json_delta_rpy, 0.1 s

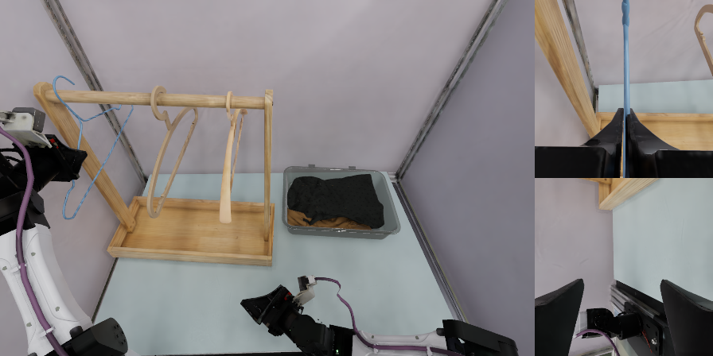R 166 78 148, 70 66 -28, -1 -38 -93, 80. L 416 478 473, 99 -8 -12, -8 -100 1, 4. Camera -44 53 887, 67 -2 -74, -2 -100 1

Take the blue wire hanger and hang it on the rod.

{"right": {"grip": 0.92}, "left": {"position": {"x": 5.5, "y": -1.0, "z": -5.8}, "rotation": {"roll": 0.2, "pitch": -0.2, "yaw": -0.2}, "grip": 0.00}}
